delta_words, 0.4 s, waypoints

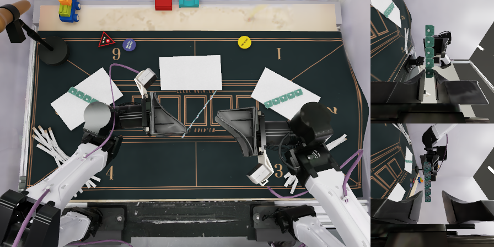R 92 549 77, -100 7 -2, -7 -100 5, 57. L -4 570 62, 100 -2 8, -2 -100 1, 23. Camera 813, 1 99 12, 100 -1 0

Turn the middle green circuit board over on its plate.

R right 0 tipaway 0 close 1 L left 14 up 18 near 20 tipnear 1 cw 2 tipright 2 close 7
